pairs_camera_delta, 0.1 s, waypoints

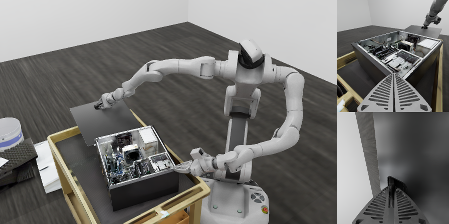R -502 -49 2155, -64 22 74, 30 96 -3, 11. L 38 304 1592, -79 21 57, 40 -52 75, 0. Base. Head -53 44. Camera 1347, 0 -83 -56

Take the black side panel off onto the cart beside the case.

R: position x=+0 y=+12 z=+4 rotation rx=-0.6 ry=+0.7 rz=-0.4 grip=-11 | L: position x=+1 y=+3 z=+1 rotation rx=+0.0 ry=-0.2 rz=-0.4 | base forward=+0 left=+0 turn_left=-0.1
